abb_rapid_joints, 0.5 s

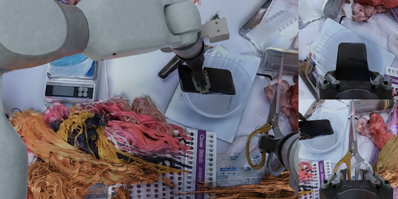R joints 48 22 -83 136 153 -11 73, 374 -213 193, 37 -4 -93, -14 -99 -1, 33. L joints 132 84 -73 -72 -95 30 26, 563 -63 104, 8 -32 -94, -97 -26 0, 82. Camera 116 27 942, 40 6 -91, 14 -99 0
T_ROB_R: MoveAbsJ [48.1,22.0,-83.0,135.8,153.2,-10.6,73.2], vmax, fine, tool0;
T_ROB_R: g_MoveTo 32.7;
T_ROB_L: MoveAbsJ [131.8,83.5,-72.8,-71.6,-94.6,30.4,25.5], vmax, fine, tool0;
T_ROB_L: g_MoveTo 82.3;

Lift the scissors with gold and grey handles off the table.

T_ROB_R: MoveAbsJ [48.1,22.0,-83.0,135.8,153.2,-10.6,73.3], vmax, fine, tool0;
T_ROB_R: g_MoveTo 0.0;
T_ROB_L: MoveAbsJ [134.8,85.2,-72.3,-69.5,-94.6,29.4,24.0], vmax, fine, tool0;
T_ROB_L: g_MoveTo 41.9;
